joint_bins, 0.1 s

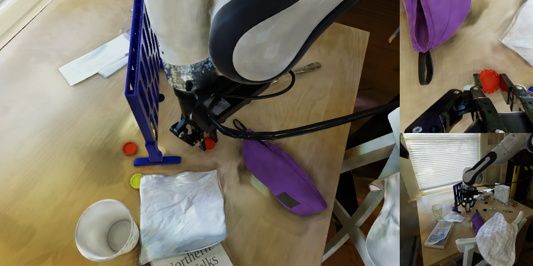R joints 13 60 4 -74 15 127 49, 662 250 32, -18 23 -96, 68 73 5, 29. Camera 657 484 531, 4 -45 -89, -100 -9 0

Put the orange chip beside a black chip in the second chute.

133 118 125 116 123 140 125 1
